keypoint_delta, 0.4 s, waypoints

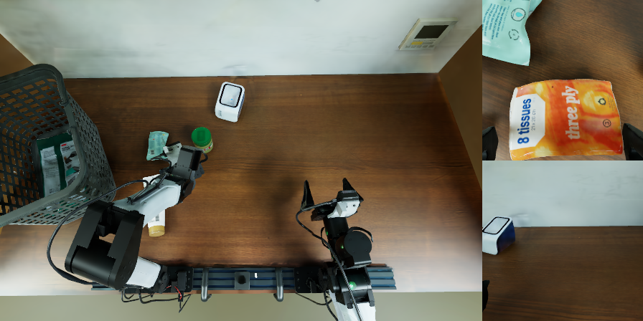R 220 674 196, -10 7 99, 99 6 9, 100. L -220 828 305, -28 79 54, 90 2 43, 87. Camera 860, -2 93 37, 100 2 0

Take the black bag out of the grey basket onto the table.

R500500500500499500500500500 L505419475496500502488491499
